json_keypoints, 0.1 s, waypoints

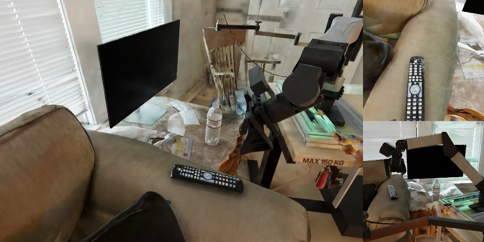R 292 463 292, 77 7 -64, 11 -99 2, 74. Camera 305 924 638, 27 -79 -55, -95 -32 0
{"arm": {"points": [199.9, 454.5, 368.7, 286.8, 509.7, 291.1, 296.8, 416.3, 292.9]}}

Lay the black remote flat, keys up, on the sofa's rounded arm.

{"arm": {"points": [200.4, 454.4, 363.9, 287.0, 509.2, 285.8, 297.3, 415.8, 288.2]}}
